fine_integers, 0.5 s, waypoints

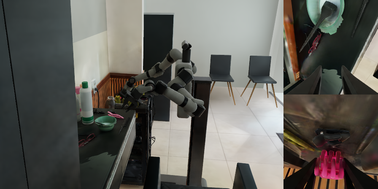R 577 -413 27, 53 -24 -81, 24 96 -13, 37. L 327 537 339, 60 13 -79, -77 -16 -61, 29. Camera 54 1790 891, 13 -93 -34, -99 -14 0
57729,-41293,2654,2618,25260,-2604,3746,32656,53733,33880,-19958,16202,-5512,2948

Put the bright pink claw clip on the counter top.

54312,-40820,10855,2600,25281,-2702,3291,32658,53749,33907,-19962,16189,-5522,3048
